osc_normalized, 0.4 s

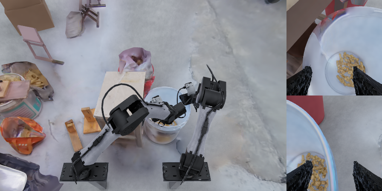R 488 -308 340, 67 30 -68, 37 -93 -5, 56. L 348 -106 400, 66 29 -69, 43 -90 3, 57. Camera -165 -41 1296, 57 0 -82, 0 -100 -1

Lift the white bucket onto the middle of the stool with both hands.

[0.000, 0.000, -0.020, 0.000, 0.000, 0.000, -0.18, 0.000, 0.000, 0.000, 0.000, 0.000, 0.000, -0.17]
